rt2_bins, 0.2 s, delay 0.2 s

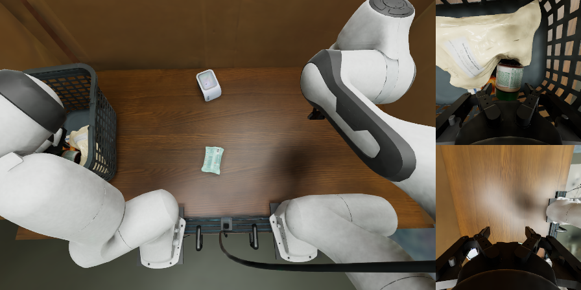R 335 -260 332, 2 0 -100, -100 2 -2, 85. L 274 653 90, -10 5 -99, -99 2 10, 77. Camera 7 38 907, 33 -1 -94, -4 -100 0

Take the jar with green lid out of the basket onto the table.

0 128 128 128 128 128 128 0 128 128 127 128 128 128 24
